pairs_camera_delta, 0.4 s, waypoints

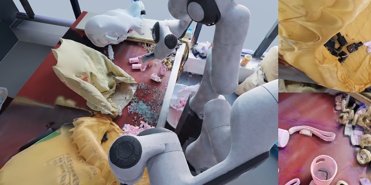R 97 -220 1214, -21 11 97, 90 -36 23, 11. L -27 276 643, 0 54 84, 19 -83 53, 78. Camera 1002, 0 -54 -84

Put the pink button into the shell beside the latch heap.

R: position x=-7 y=-12 z=+11 rotation rx=+0.2 ry=+0.0 rz=+0.1 grip=-6 | L: position x=+0 y=+0 z=-1 rotation rx=-0.1 ry=+0.2 rz=+0.3
